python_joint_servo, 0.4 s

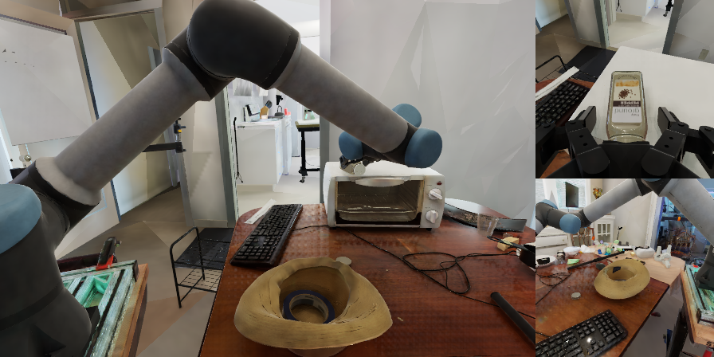R joints -174 -37 68 -134 -36 -74, 768 413 234, 5 82 -57, 100 -6 0, 70. Camera 269 -379 455, 23 93 -28, 97 -25 -5
arm.servo_j([-3.041, -0.652, 1.189, -2.335, -0.627, -1.291])
arm.gripper.move(0.070)

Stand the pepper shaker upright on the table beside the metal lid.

arm.servo_j([-3.038, -0.640, 1.188, -2.347, -0.629, -1.284])
